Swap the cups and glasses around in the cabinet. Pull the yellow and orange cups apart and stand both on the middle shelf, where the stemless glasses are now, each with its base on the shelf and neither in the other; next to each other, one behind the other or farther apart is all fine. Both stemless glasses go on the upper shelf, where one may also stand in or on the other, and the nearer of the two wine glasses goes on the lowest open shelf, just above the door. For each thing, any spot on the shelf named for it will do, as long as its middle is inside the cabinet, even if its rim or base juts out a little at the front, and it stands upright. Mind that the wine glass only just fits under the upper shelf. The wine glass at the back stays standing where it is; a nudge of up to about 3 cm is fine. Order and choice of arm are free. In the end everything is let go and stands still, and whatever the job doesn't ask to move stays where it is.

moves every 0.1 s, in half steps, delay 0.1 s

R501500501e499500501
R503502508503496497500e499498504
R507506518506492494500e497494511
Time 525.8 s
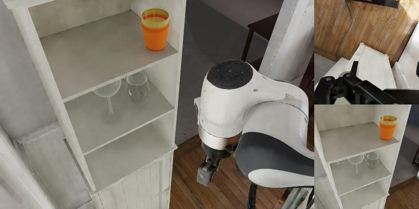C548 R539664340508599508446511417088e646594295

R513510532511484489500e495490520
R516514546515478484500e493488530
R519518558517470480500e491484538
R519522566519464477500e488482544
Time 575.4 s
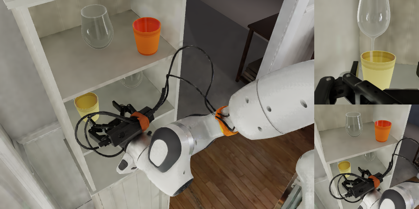C548 R458662389433499574574501567088e591587325

R590504531494552492500
R579506562494554492500
R567508604494554492500
R553506632496556493500
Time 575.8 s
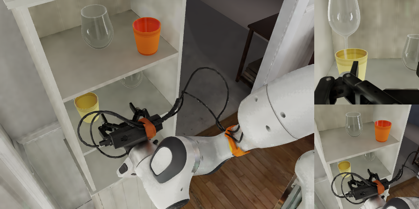C548 R471661392454502589589502546088e593586325

R540506648496554493500
R531508652497552494500
R517508623497542494500
R507510596497534494500
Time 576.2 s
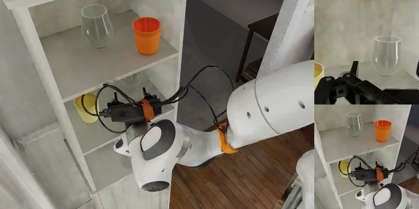C548 R480661412478504597598502522088e588588324

R495512557497522494500
R488512530497512494500
R486512514496506496500
R490512510496504496500
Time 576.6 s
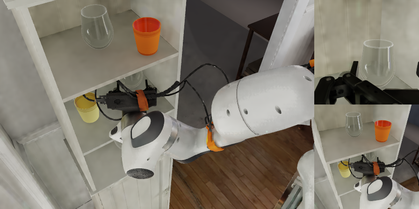C548 R481661421489503599599501511088e581590323

R494510509496504496500
R494510509494504497500
R493508507
R494506506
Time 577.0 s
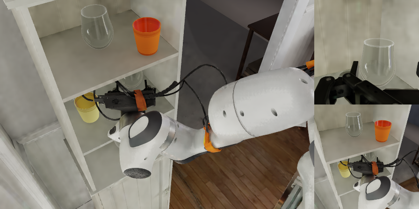C548 R480662421490504599600500510088e580591323

R497504503
hold
hold
hold
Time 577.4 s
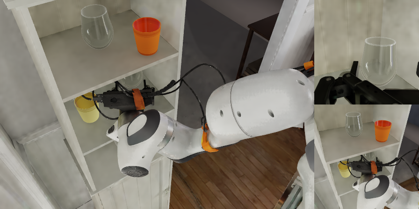C548 R479662422491506599600500509088e578592323

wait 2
R497500517
R496500535
R491500564
R486498586
R483498592
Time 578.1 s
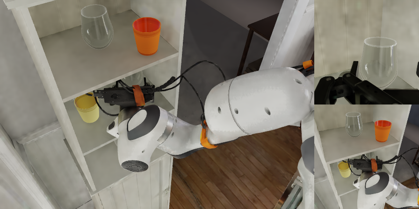C548 R480663427491507599600501509088e577592323

R480496589504496499500
R480498575506496497500
R481498563506496497500
R482498553507496498500
